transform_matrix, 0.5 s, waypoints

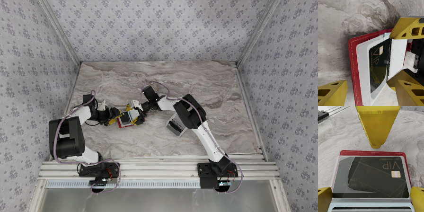R 299 169 27, -37 87 -34, 92 38 -2, 84. L 277 239 49, 26 -62 -74, 28 -68 68, 50. Camera -167 -1 955, 50 0 -87, 0 -100 0
right matrix: -0.112 0.923 -0.369 0.299 0.317 0.385 0.867 0.169 0.942 -0.020 -0.336 0.027; gripper: 0.084
left matrix: 0.923 0.278 0.265 0.277 0.384 -0.681 -0.624 0.239 0.007 0.678 -0.735 0.049; gripper: 0.050

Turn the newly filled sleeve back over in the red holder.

right matrix: -0.124 0.927 -0.355 0.302 0.319 0.376 0.870 0.169 0.940 -0.006 -0.342 0.031; gripper: 0.082
left matrix: 0.924 0.279 0.261 0.277 0.382 -0.673 -0.633 0.238 0.000 0.685 -0.729 0.051
